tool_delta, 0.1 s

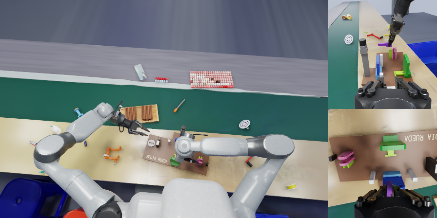R 123 1080 291, 8 96 26, -95 0 30, 13. L -85 1061 361, 85 46 -27, -30 0 -95, 26. Camera 1256, 1 90 45, 100 -1 0

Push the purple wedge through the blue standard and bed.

R525517496498501494487 L500500500500500500502
